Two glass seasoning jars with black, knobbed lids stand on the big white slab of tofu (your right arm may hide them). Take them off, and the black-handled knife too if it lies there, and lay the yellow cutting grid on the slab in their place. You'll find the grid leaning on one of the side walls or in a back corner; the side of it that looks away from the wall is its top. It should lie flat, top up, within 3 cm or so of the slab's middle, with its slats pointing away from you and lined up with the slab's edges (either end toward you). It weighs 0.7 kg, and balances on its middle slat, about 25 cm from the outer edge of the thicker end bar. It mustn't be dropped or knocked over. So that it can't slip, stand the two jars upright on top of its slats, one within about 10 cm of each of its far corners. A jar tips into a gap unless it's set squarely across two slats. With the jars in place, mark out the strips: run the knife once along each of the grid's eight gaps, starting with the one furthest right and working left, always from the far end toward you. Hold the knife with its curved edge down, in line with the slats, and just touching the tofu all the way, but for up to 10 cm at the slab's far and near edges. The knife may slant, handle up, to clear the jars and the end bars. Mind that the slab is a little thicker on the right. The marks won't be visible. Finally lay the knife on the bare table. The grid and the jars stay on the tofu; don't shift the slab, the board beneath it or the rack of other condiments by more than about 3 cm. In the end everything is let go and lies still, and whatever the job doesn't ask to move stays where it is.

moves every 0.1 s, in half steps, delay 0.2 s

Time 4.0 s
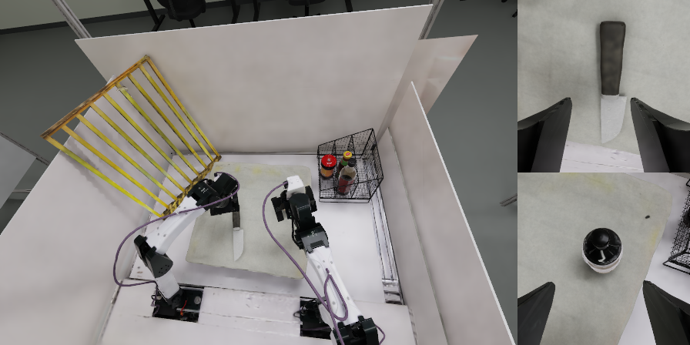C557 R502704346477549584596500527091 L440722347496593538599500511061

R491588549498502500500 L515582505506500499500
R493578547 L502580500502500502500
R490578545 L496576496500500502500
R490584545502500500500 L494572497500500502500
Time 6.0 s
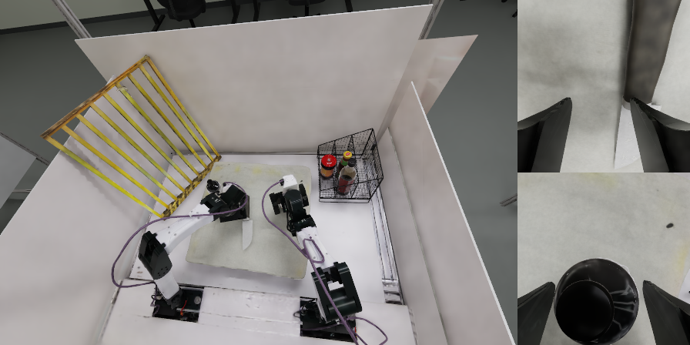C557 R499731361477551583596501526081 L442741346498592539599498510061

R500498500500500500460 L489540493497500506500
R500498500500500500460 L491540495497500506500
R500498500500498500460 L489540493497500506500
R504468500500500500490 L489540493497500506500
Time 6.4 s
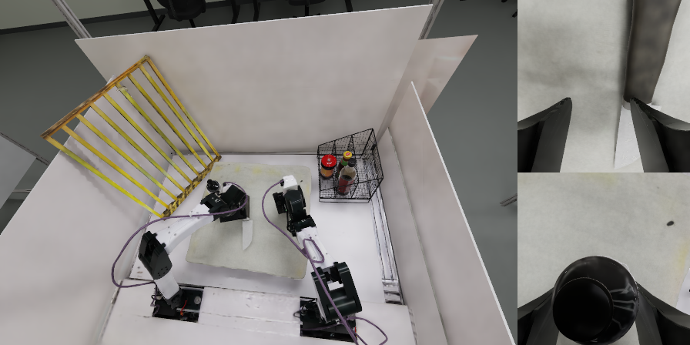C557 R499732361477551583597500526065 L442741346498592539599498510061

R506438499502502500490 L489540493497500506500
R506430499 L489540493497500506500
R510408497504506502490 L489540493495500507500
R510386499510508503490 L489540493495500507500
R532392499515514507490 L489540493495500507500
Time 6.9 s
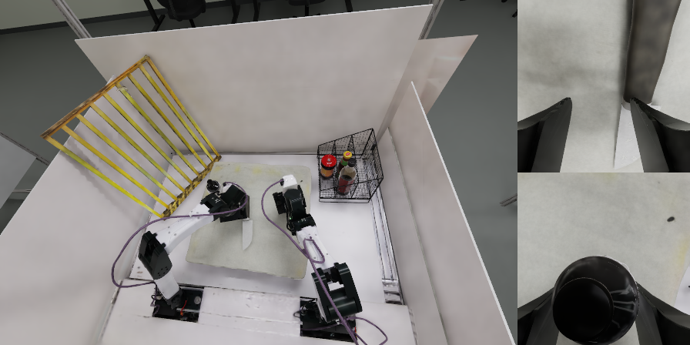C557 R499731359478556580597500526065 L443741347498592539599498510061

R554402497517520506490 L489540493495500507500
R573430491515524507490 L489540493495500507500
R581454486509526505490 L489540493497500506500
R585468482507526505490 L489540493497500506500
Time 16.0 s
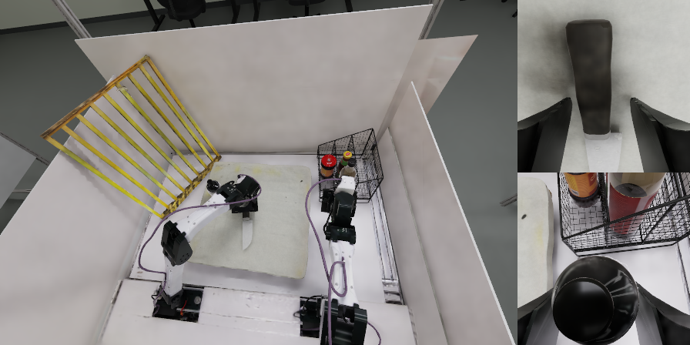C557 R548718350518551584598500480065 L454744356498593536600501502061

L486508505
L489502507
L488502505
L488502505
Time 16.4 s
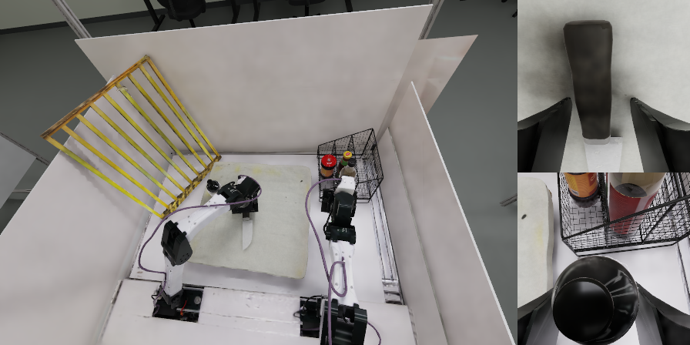C557 R548718350518551584598500480065 L454745356498593536600501502061

L488500503
L490496503
L492496501
L494496501
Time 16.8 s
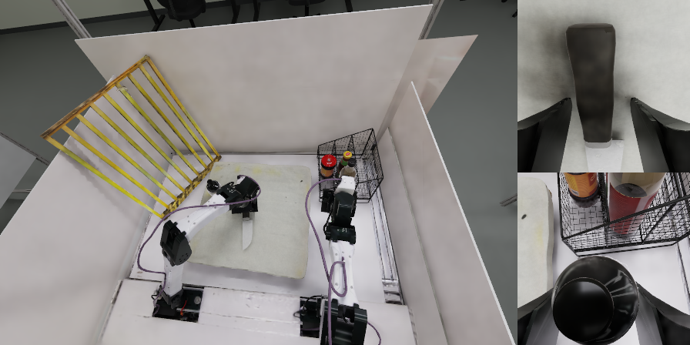C557 R548718350518551584598500480065 L453746356499593537600500503061

L498496500
L498496500
L498496500
hold
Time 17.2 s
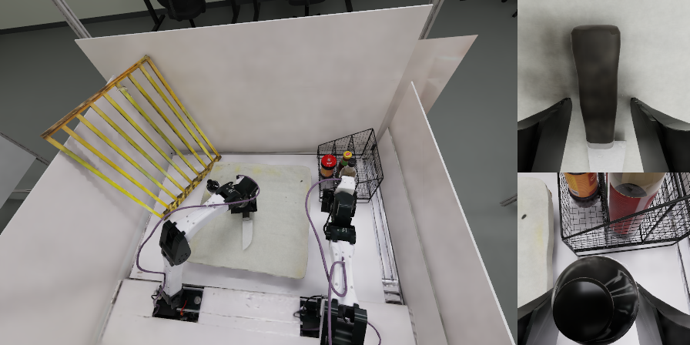C557 R548718350518551584598500480065 L453746356498593537600500504061

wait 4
L500498498500500502460
L500498498498500502460
L500498498498500502460
L502498500500500500469
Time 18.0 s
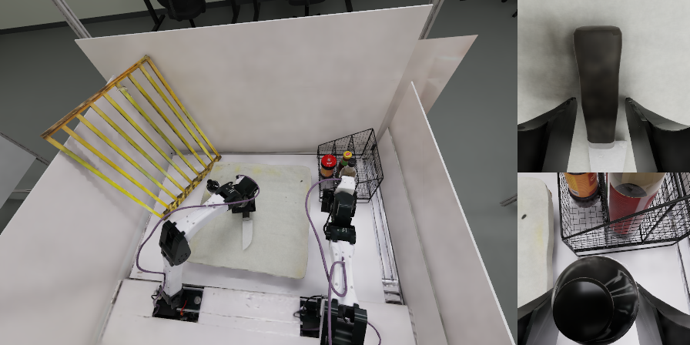C557 R548718350518551584598500480065 L452746356497593537600501504032

L504498502500500500469
L504498502500500500469
L487464489500500502490
L470428477500500504490
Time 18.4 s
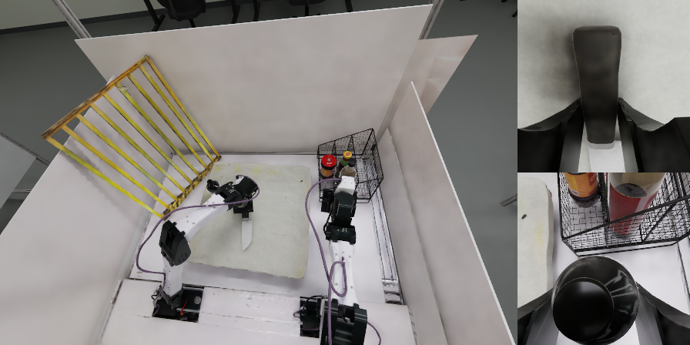C557 R548718350518551584598500480065 L452746356497593536600502504032

L474408480504502502490
L483394488510504497490
L494420503517510486490
L497458512520516482490
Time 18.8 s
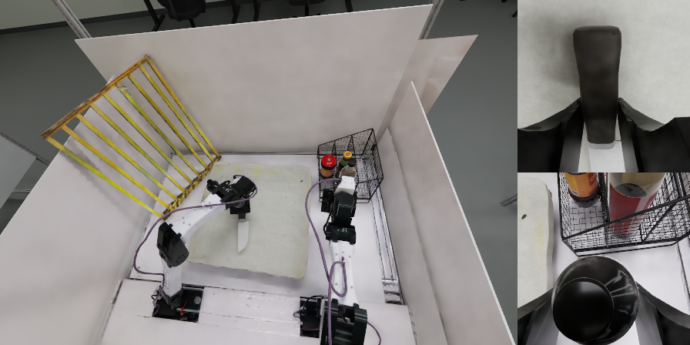C557 R548718350518551584598500480065 L449737353495593536600504503032

L473488495515522485490
L454502480507524489490
L448502477505524489490
L444494479507524489490
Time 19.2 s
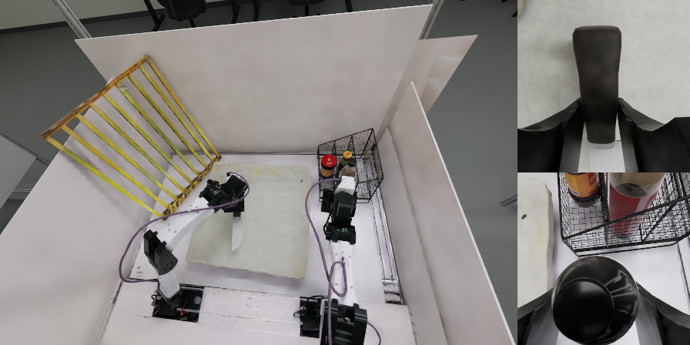C557 R548718350518551584598500480065 L443731351502591542600500496032

L442494480507522491490
L440500480508522495490
L436504484508522497490
L432508486508522497490
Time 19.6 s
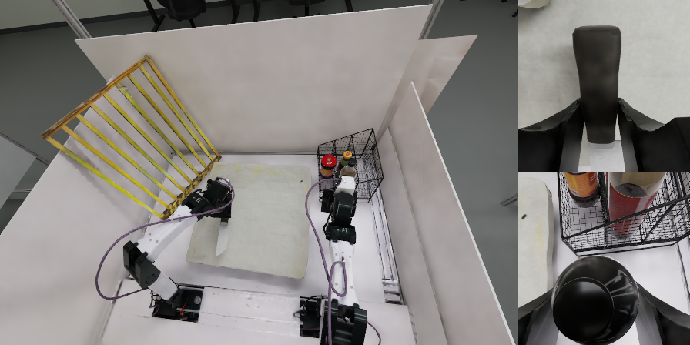C557 R548718350518551584598500480065 L431729346506590543599499488032

L433510488506522497490
L430510499506520497490
L430512507506520497490
L431516513506520497490
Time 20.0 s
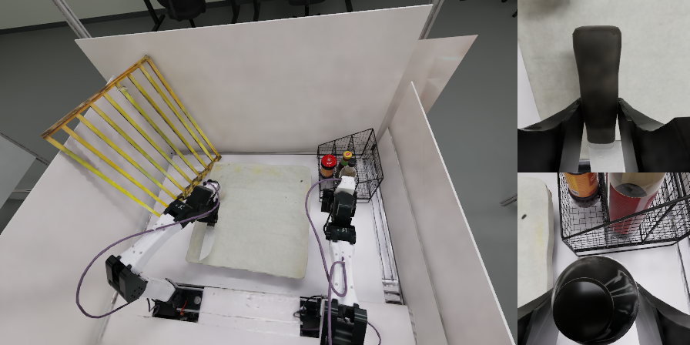C557 R548718350518551584598500480065 L417728343507589545598501482032

L431520517504518498490
L432522523502518498490
L436522526500518498490
L437532530498518496490
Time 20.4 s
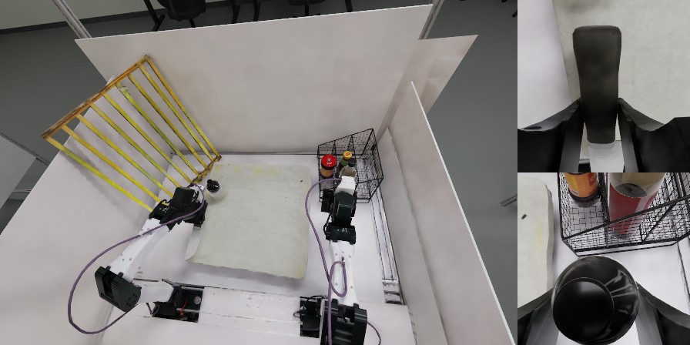C557 R548718350518551584598500480065 L402729344507589545598503479032

L439544530496518496490
L443552532494518497490
L443564532492518497490
L443570532491518495490
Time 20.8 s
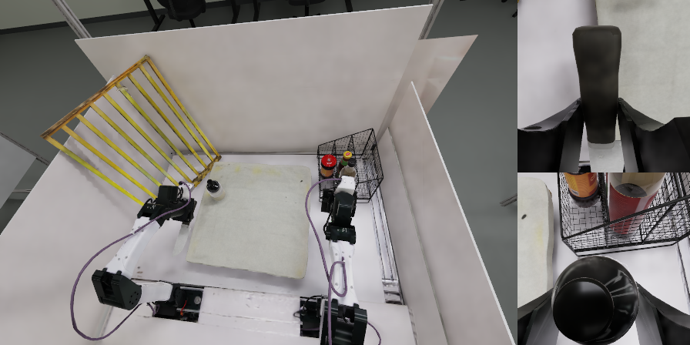C557 R548718350518551584598500480065 L389730347506589544597504477032

L443568532493516495490
L445572532495518494490
L447578533497518494490
L451580531499518492490
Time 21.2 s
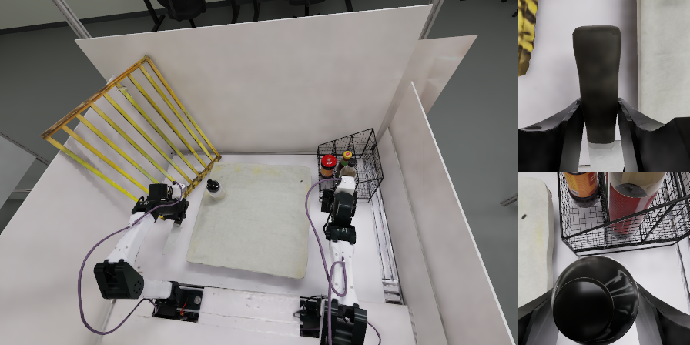C557 R548718350518551584598500480065 L377736350506591540597505475032

L452590525497518490490
L460588520497516490490
L470584517497516490490
L483572514499514490490
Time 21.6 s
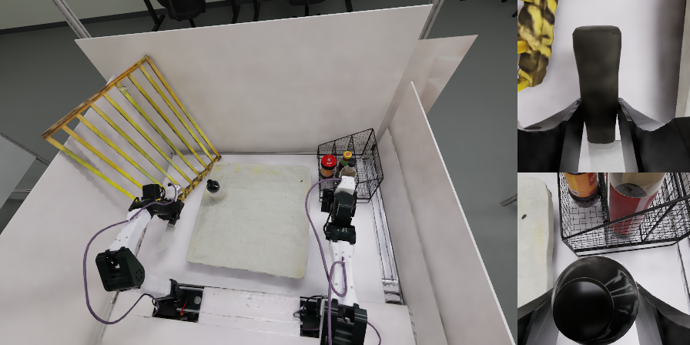C557 R548718350518551584598500480065 L366746353508593537596504471032

L497566510501512490490
L507562505501508490490
L512562503499506490490
L514558501497504490490
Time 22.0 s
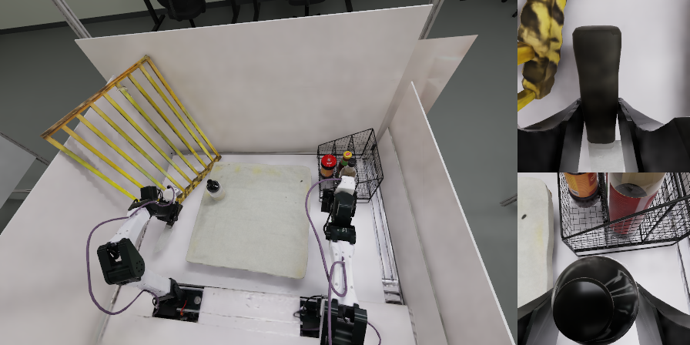C557 R548718350518551584598500480065 L362752354509593536595503468032

L512554501497504490490
L512546501499504490490
L514546501499504490490
L514548499499504490490
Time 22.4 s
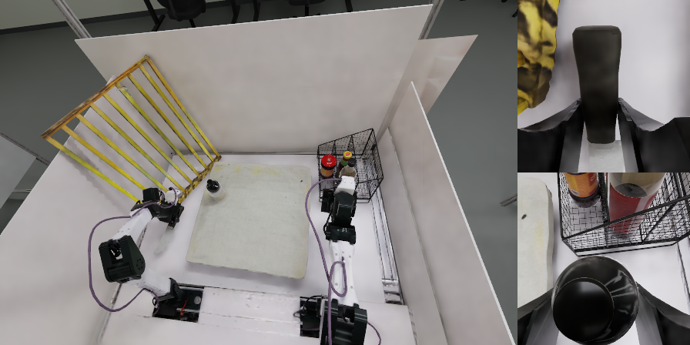C557 R548718350518551584598500480065 L362756353509593535594503467032

L514550497497502490490
L514550497497502490490
L514544497497502490490
L514538499499502490490
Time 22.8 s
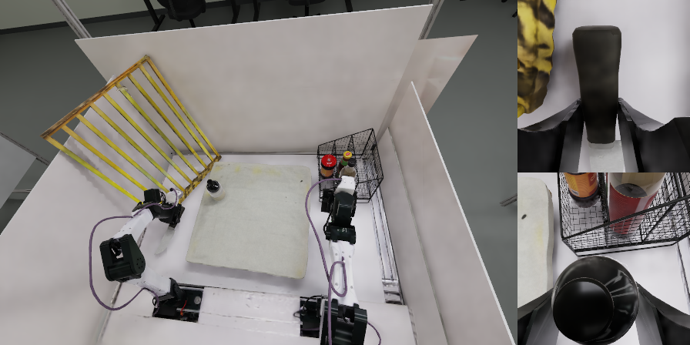C557 R548718350518551584598500480065 L363758353509593535594503467032

L514534499499502490490
L514532497497502490490
L514532497497502490490
L514532495497502490490
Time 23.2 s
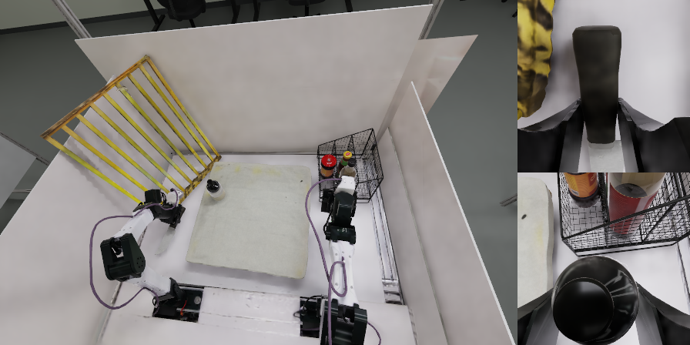C557 R548718350518551584598500480065 L362759354509593535594503467032

L514530495497502492490
L510518497499502494490
L504504504
L501498506
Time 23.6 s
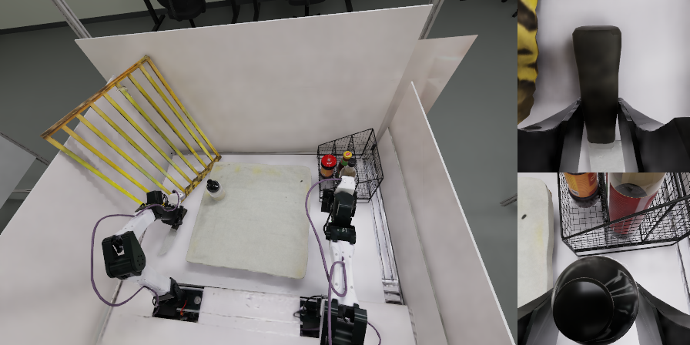C557 R548718350518551584598500480065 L364763352513594533594499466032

L500498502
hold
hold
hold
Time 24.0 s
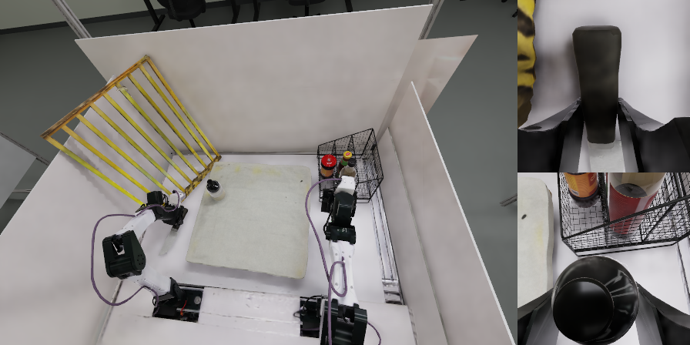C557 R548718350518551584598500480065 L364763353514593535594499466032

hold
hold
L500498498498500500529
L500496500498500500529
L500496500498500500527
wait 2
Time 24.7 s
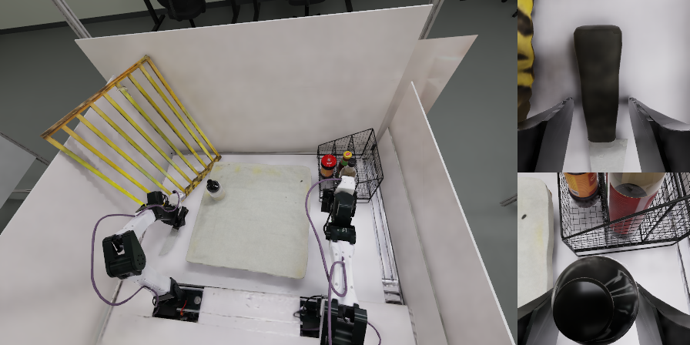C557 R548718350518551584598500480065 L364763353514593534594499466060

L498496502
L498496504
L502476496498500500500
L503454488494502497500
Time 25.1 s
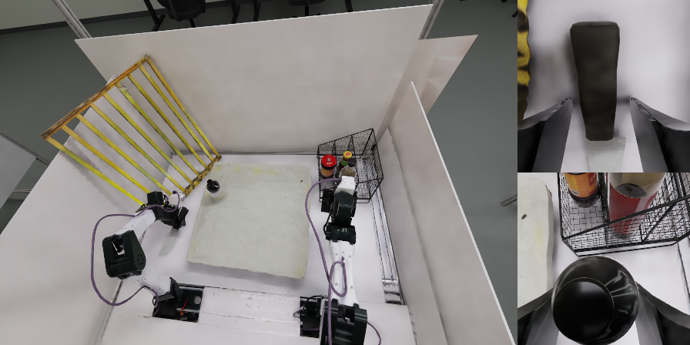C557 R548718350518551584598500480065 L365763352514593533594498466060

L505416489
L505386493502502498500
L517386508516496494500
L530402517525490493500
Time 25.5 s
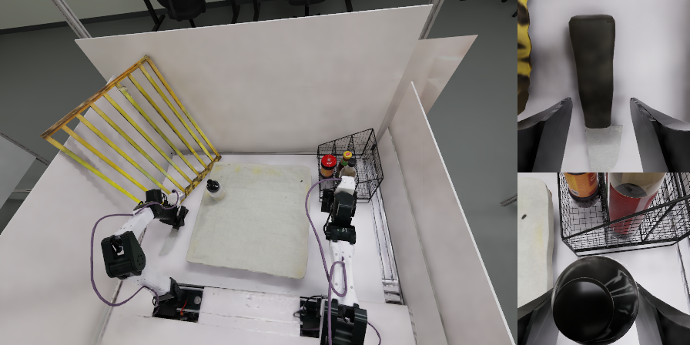C557 R548718350518551584598500480065 L365756352515594530594496466060

L557420525533492489507
L580426534539494488507
L596420537543494490513
L597418531543492492508
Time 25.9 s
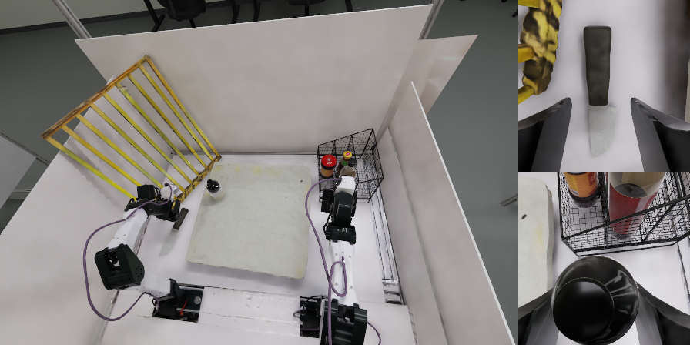C557 R548718350518551584598500480065 L369741355515589543595500468066

L593416529541488492514
L585416530541486492509
L585416530541488488513
L587414532543488484508
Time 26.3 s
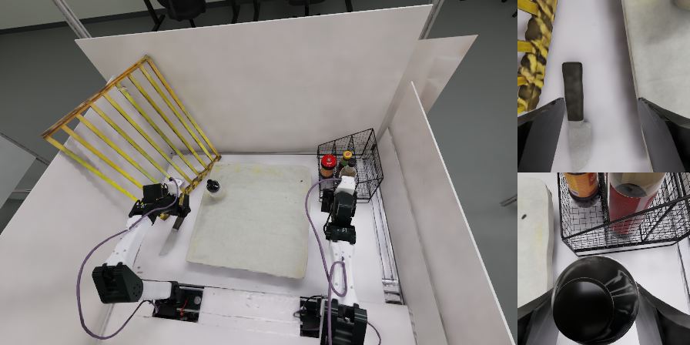C557 R548718350518551584598500480065 L385728359518578560594503467081

L591412531540492482509
L595408531540494482500
L577424529535494485500
L557434527531494487500
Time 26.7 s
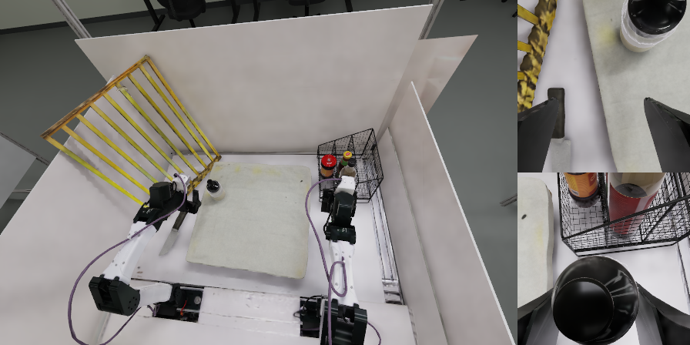C557 R548718350518551584598500480065 L400718361523567570594502467091

L535438527527492487500
L525442526525492490500
L524444522523494490500
L524444522523496492500
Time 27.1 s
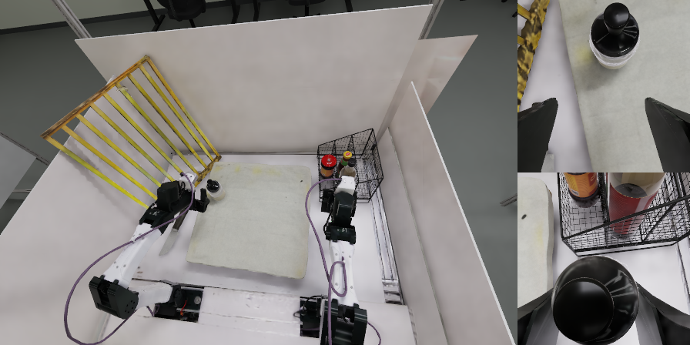C557 R548718350518551584598500480065 L408715362526562574594500467091

L524444522523496492500
L522444522523496492500
L522444522523496492500
L516448521521496492500
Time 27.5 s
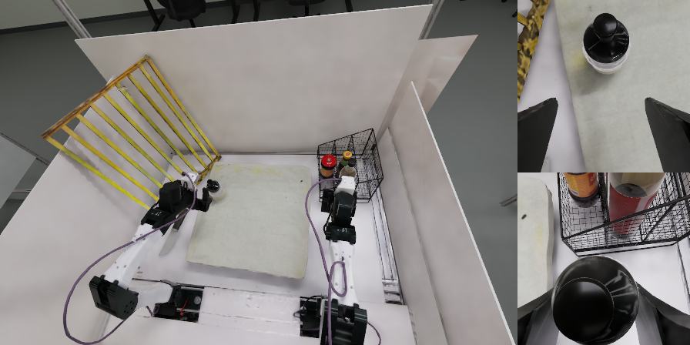C557 R548718350518551584598500480065 L411713362527560575594500466091

L512450521519496492500
L508454519519496492500
L508456519517496492500
L508458517517496492500
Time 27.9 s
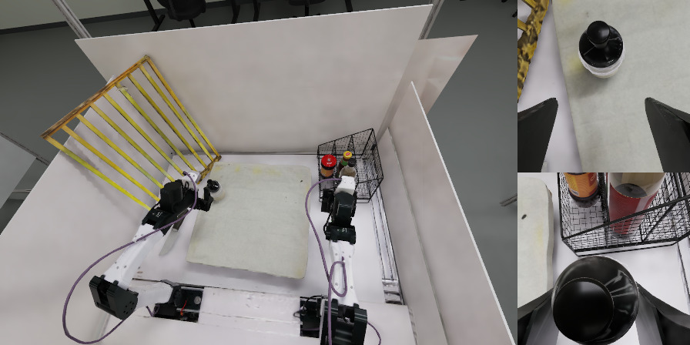C557 R548718350518551584598500480065 L412712362528559576594500466091

L506458518517496492500
L506460516516496494500
L505468512514498495500
L503480508508498497500
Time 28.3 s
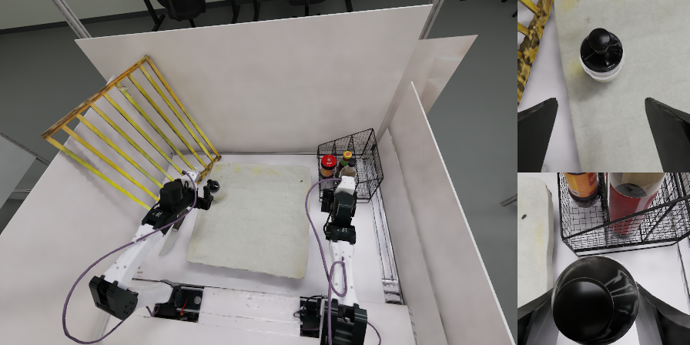C557 R548718350518551584598500480065 L413709364528555579594500467091

L500494502
L500504500
L500508498
L500508498
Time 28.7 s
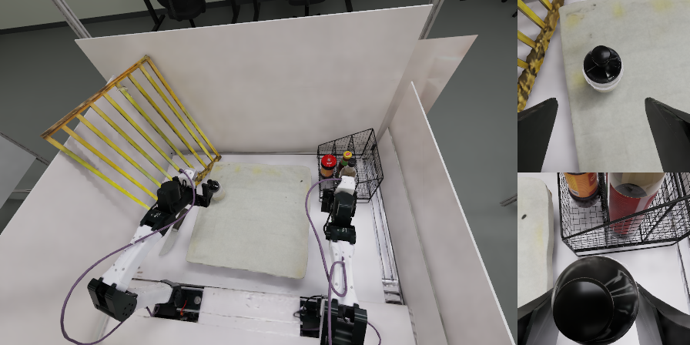C557 R548718350518551584598500480065 L413706365528551581595499468091

L500508498
L500508498
L500508498
L500508498
L500508498
L500508498
L503536510
L506562520494500503500
L509584527492498503500
L512602541494500503500
L513602551500500500500
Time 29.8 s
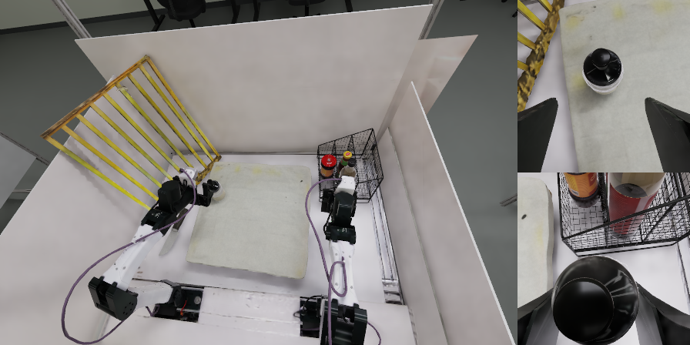C557 R548718350518551584598500480065 L414709367528551581595500468091

L513574547
L513570549506500497500
L511570547506500497500
L508566539
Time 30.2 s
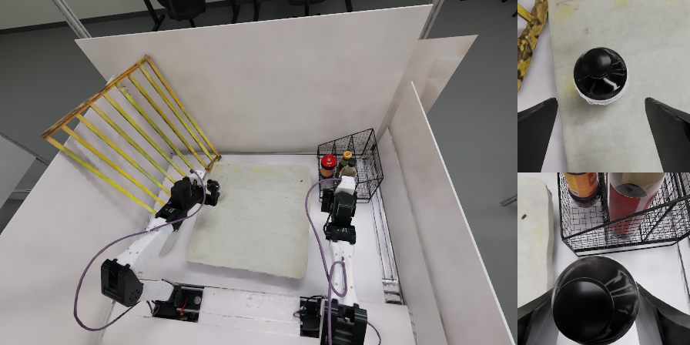C557 R548718350518551584598500480065 L416721373527554580595500468091

L505568528
L502556522
L502540516
L499538510
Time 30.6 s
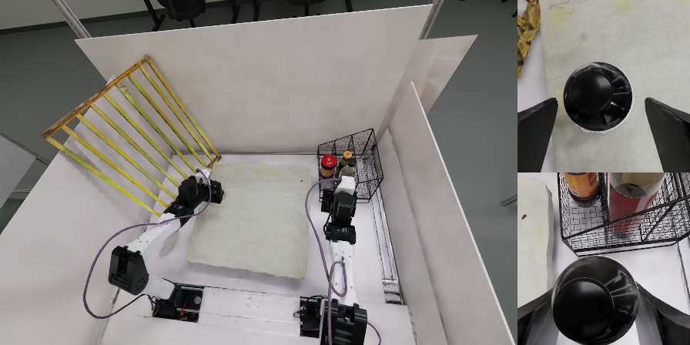C557 R548718350518551584598500480065 L418729379527552581595500468091

L496534502
L494530499
L493530495
L493532495
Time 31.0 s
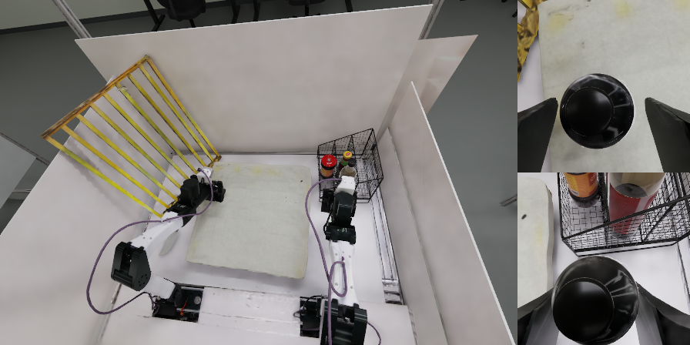C557 R548718350518551584598500480065 L419729381528550582595500468091

L491532493
L491532493
L493530493
L494520497
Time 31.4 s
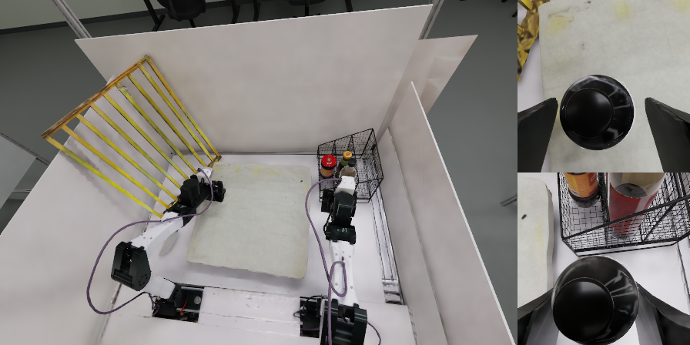C557 R548718350518551584598500480065 L419731380528551582595500468091

L496506500500502500460
L498498502502502500460
L500496502502502500460
L500496502500500502460
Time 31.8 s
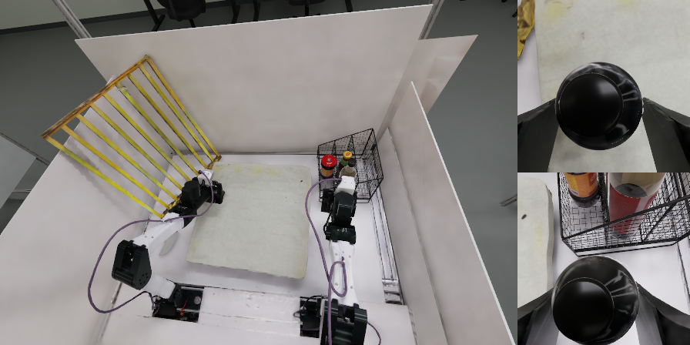C557 R548718350518551584598500480065 L418734380527552581595499468065

L500496502500500502460
L500496502500500502460
L500460500502500500490
L498422498502498500490
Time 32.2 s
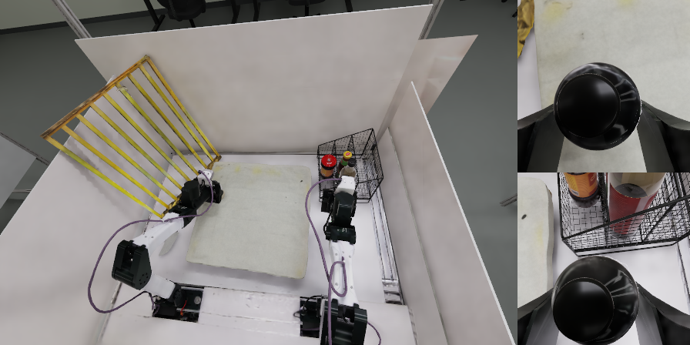C557 R548718350518551584598500480065 L418734380528552581595499468065

L491402495504494500490
L485384493508490499490
L469402489514482497490
L452422483516478496490
L432434479518472494490
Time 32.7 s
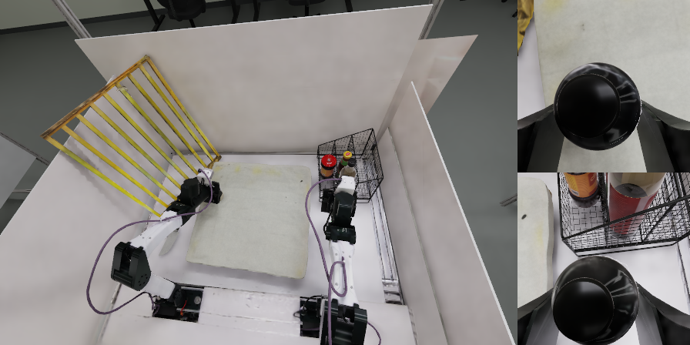C557 R548718350518551584598500480065 L416731377525558577595500469065

L415452468514468495490
L413456468514468495490
L415454468516468496490
L418452466518470496490
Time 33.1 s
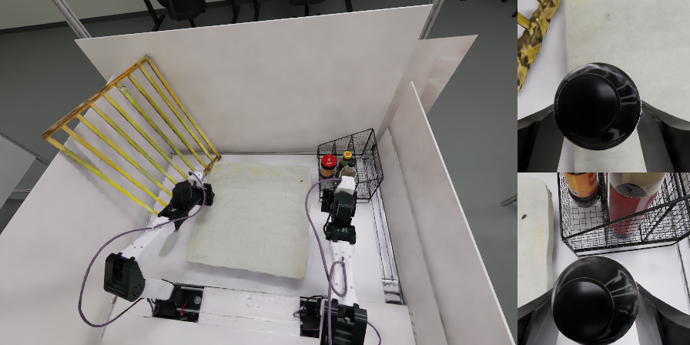C557 R548718350518551584598500480065 L405729372515558580598501481065

L420454466518472496490
L416460466516470494490
L416464468516470494490
L418468468516470496490
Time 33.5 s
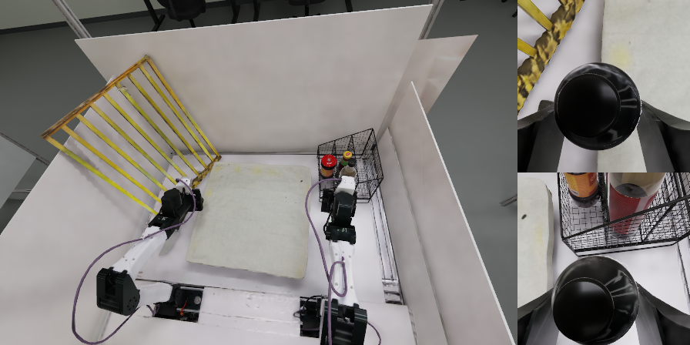C557 R548718350518551584598500480065 L393728366505556583600502493065

L418474464516470496490
L418476466516470496490
L425474471518472496490
L425472473520474496490
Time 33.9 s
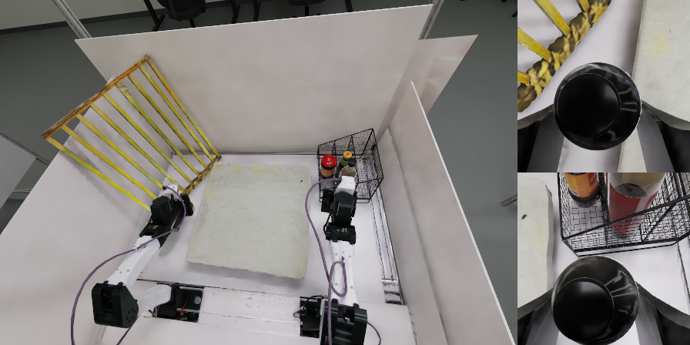C557 R548718350518551584598500480065 L380730359494556583600501506065

L423472473522478496490
L436466482524482496490
L433458488528482501490
L433452494531486505490
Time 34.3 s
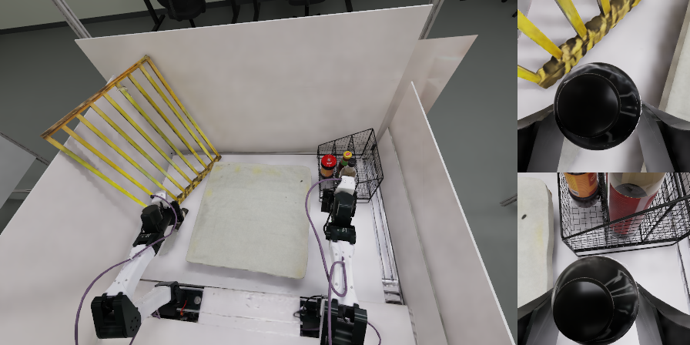C557 R548718350518551584598500480065 L366733352483556581598500521065

L434450498531486507490
L425456491527484509490
L424462487523482510490
L426468483521482510490
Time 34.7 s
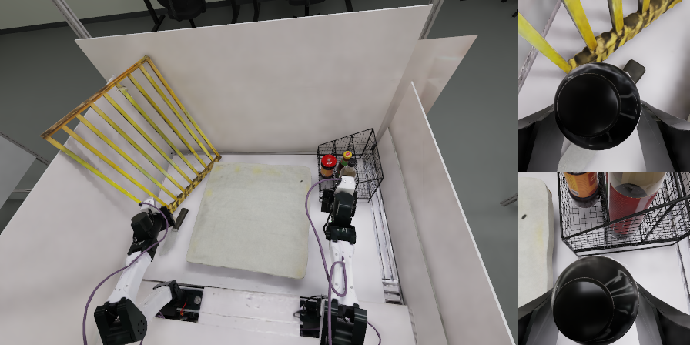C557 R548718350518551584598500480065 L356734348474552581595500531065

L424478483517480508490
L426486485515482507490
L427490489513482507490
L426500487513478505490
